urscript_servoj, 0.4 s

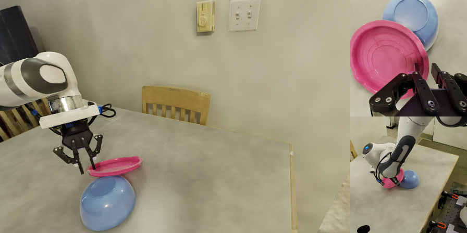R joints 8 23 -2 -125 -24 130 -37, 485 -13 71, -23 -35 -91, -86 51 2, 28. Camera 280 -467 435, 76 46 -46, 49 -87 -7
servoj([0.1386, 0.4038, -0.0319, -2.1851, -0.4245, 2.2749, -0.6473])
rq_move(173)

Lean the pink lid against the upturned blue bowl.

servoj([0.1388, 0.4048, -0.0312, -2.1823, -0.4183, 2.2606, -0.6556])
rq_move(167)
